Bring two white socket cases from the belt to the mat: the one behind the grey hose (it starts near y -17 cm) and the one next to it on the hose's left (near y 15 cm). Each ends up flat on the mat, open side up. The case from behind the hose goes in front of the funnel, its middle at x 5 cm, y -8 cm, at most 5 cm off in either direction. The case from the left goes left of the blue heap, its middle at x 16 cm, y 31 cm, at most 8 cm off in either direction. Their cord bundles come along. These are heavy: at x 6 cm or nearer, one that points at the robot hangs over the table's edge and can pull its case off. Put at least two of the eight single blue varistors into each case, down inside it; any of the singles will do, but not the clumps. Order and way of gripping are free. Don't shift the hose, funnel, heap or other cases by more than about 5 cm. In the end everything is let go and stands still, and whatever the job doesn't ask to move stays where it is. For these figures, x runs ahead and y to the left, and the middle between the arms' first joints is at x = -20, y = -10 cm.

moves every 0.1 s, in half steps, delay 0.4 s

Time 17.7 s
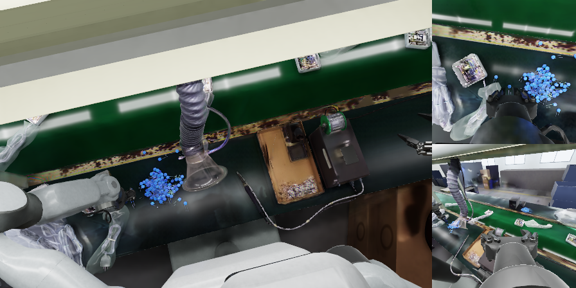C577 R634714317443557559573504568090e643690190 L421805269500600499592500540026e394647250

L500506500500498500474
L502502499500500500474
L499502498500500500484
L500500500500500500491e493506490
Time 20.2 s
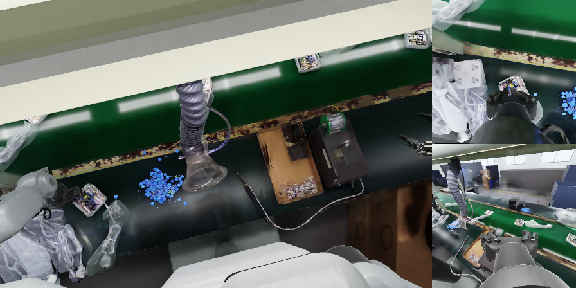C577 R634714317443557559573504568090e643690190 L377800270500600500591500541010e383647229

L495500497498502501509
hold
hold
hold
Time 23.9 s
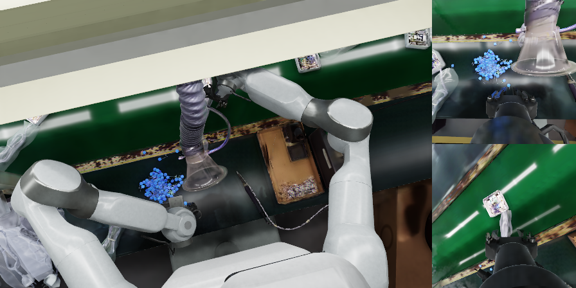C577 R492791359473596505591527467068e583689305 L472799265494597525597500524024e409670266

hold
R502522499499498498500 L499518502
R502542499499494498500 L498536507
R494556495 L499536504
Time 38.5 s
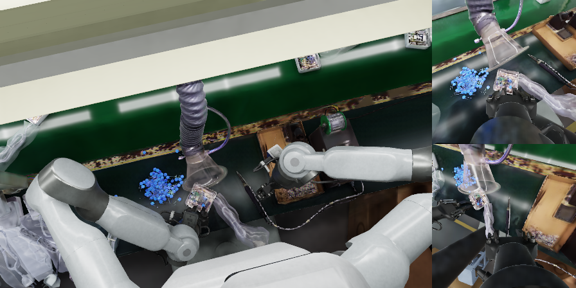C577 R543778273483596479578526557059e635663277 L485798264515590540595498470020e412673268

L458506514501520504500e490478488
L481504507e488496489
hold
hold
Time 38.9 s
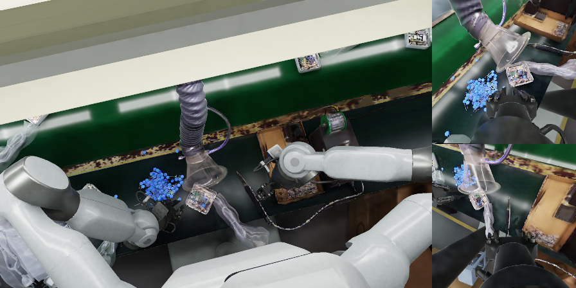C577 R543778273483596479578526557059e635663277 L468800267530590531573499432022e407654265

hold
hold
hold
hold
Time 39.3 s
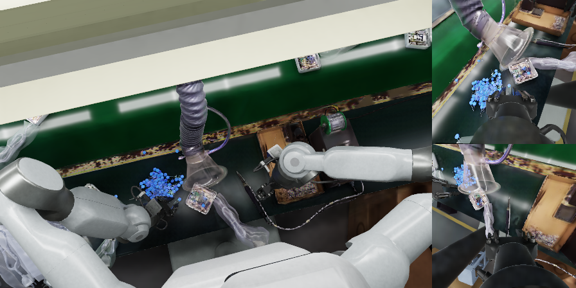C577 R543778273483596479578526557059e635663277 L464800269530591530570500428024e406652264

hold
L505516503
L510532507
L509532508
L507524510
L504516507
L506510507
L504508505
L504506505
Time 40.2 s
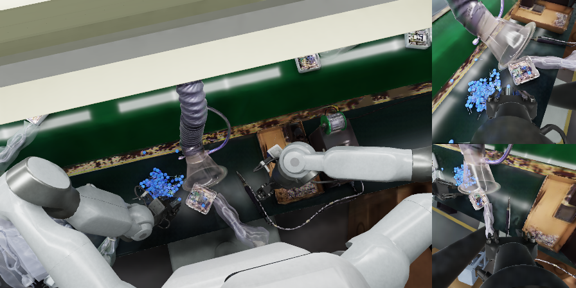C577 R543778273483596479578526557059e635663277 L466805270530591529569500428024e407656265

L502504501500500500476
L502502501500502500476
L501502502500500500485
L500500500500500500491e494502495
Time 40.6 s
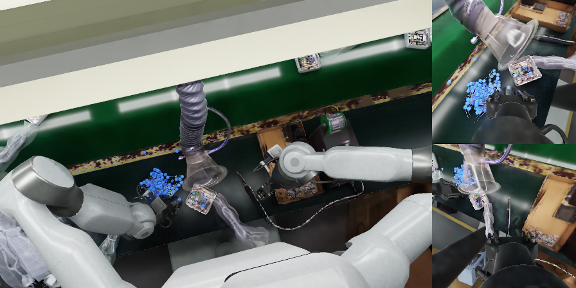C577 R543778273483596479578526557059e635663277 L467807271530591529570500428024e408659266

L500500500500500500491
L502500499500500500491
hold
hold
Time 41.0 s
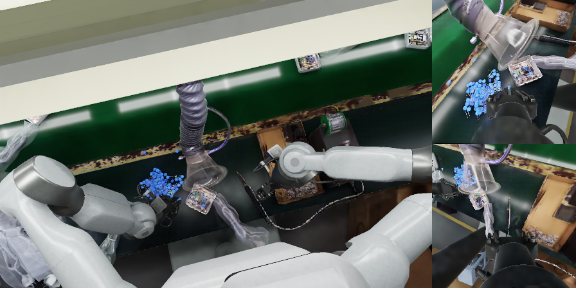C577 R543778273483596479578526557059e635663277 L467808271530591529569500428010e408659266

L502476499
L504452499500496500491
L525446507500470500491
L548454509499446498491
L572472504499436496491e484570488
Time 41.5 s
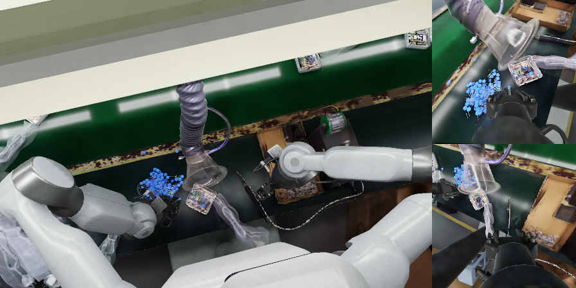C577 R543778273483596479578526557059e635663277 L467807271530591529569500428010e407659265

L574488504499432496491e502598501
L571496502501440496491
L566498504501448496491
L540514501499470498491
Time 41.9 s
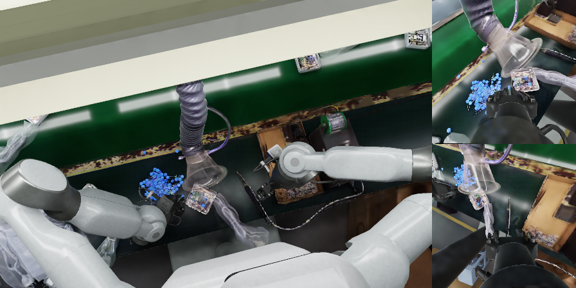C577 R543778273483596479578526557059e635663277 L472799273520591537586502449010e406659264

L518526503499492498491e536516523
L497528503e532494524
L493520506
L495512504501500502514
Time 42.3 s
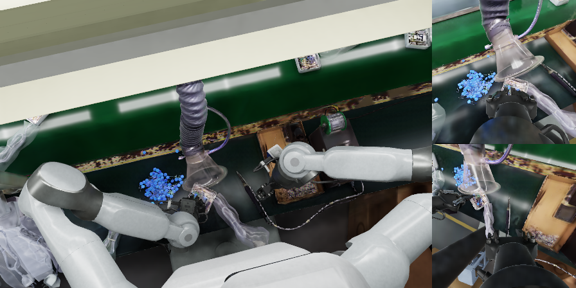C577 R543778273483596479578526557059e635663277 L483798274505591542599500487010e410675266

L497506503500500500511
L498502501500500500509e514490511
L496500501e514490511
L499498504
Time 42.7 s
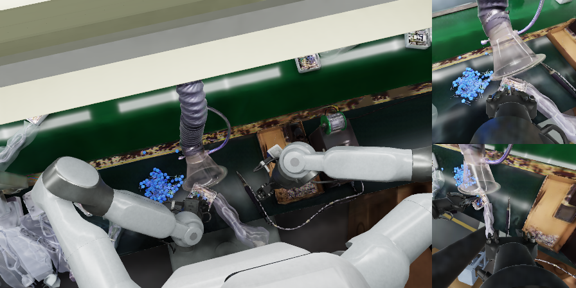C577 R543778273483596479578526557059e635663277 L485803274505591542599500489010e415677269

hold
hold
hold
hold
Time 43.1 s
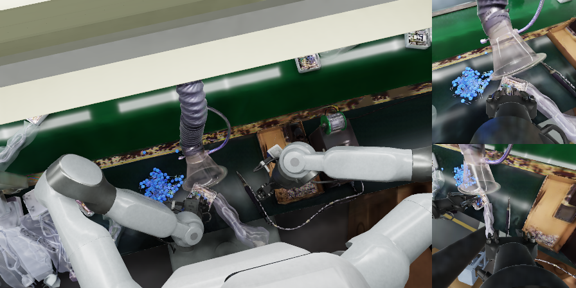C577 R543778273483596479578526557059e635663277 L485803274505591542599500489019e416676270

L493482492
L491462482500504500500
L463450465494518502500
L435448454488532503500
L414456456487536506519
L411464459487538506519
L428476469490528503532
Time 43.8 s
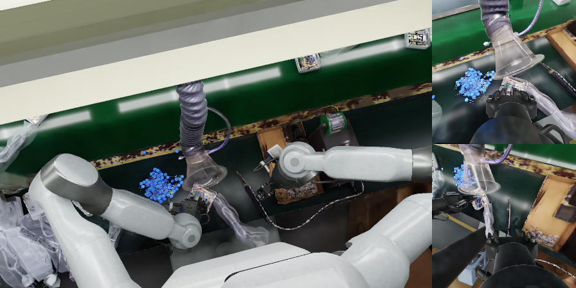C577 R543778273483596479578526557059e635663277 L483799272506591541599500486019e414671269

L446482480492518502522e472444460
L474490489496510501514e483474478
L491496498
L501500496
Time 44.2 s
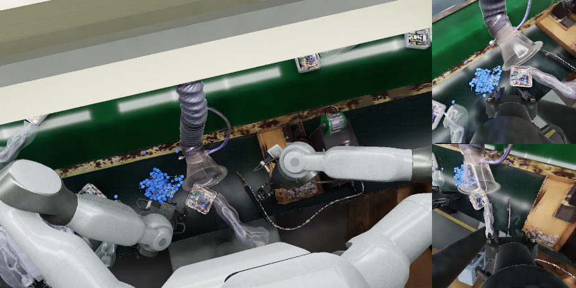C577 R543778273483596479578526557059e635663277 L468791264513594531592500461038e405652262

L503500497
L503500497
L503500497
hold
